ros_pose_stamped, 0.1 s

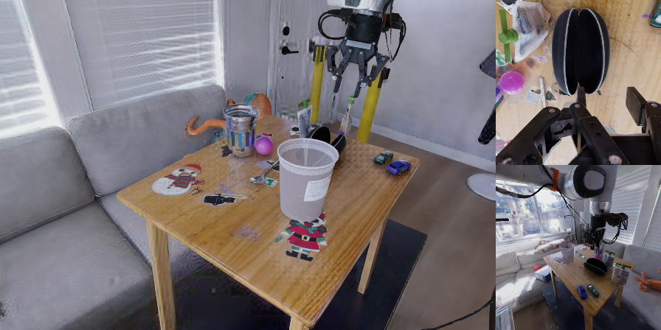R 549 -158 192, 7 12 -99, -100 -2 -8, 45. Camera 328 593 433, 48 -71 -52, -83 -56 1
pose: {position: {x: 0.5490, y: -0.1582, z: 0.1921}, orientation: {x: -0.713, y: 0.697, z: 0.015, w: 0.069}}
gripper: {position: 0.0453}

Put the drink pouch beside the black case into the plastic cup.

pose: {position: {x: 0.5624, y: -0.2034, z: 0.1875}, orientation: {x: -0.737, y: 0.675, z: 0.009, w: 0.040}}
gripper: {position: 0.0450}
